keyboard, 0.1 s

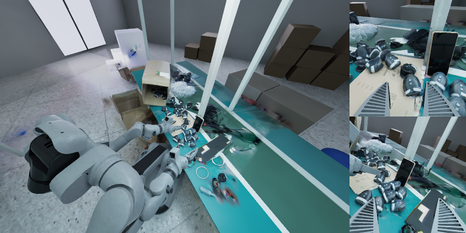R 89 685 361, 45 40 80, 89 -31 -35, 119. L 37 767 623, 59 53 61, 72 -1 -69, 72. Camera 871, 1 73 68, 100 -1 0

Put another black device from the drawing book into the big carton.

L> d1 s1 z2
